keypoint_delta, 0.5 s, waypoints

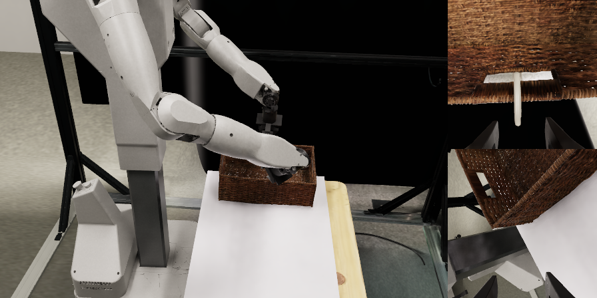R 149 1026 1361, -35 67 65, 49 73 -48, 34. L 185 1103 1714, 1 98 18, -99 -2 14, 34. Base. Camera 1277, 0 56 83, 100 0 0

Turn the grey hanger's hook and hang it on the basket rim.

R501500499498497503501503498 L503448495497500501506499499 B500500499
